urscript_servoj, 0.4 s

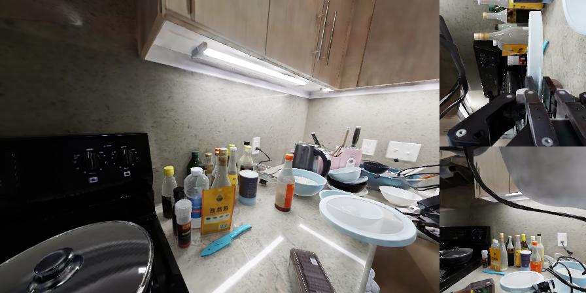R joints -53 21 -14 -140 75 84 108, 375 -215 147, 76 65 -8, -5 -6 -100, 14. Camera 378 394 393, 81 -54 -21, -55 -84 3
servoj([-0.9204, 0.3638, -0.2369, -2.4350, 1.3094, 1.4603, 1.8904])
rq_move(213)

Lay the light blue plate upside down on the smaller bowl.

servoj([-0.9744, 0.4595, -0.2344, -2.3464, 1.5113, 1.4528, 1.9271])
rq_move(255)
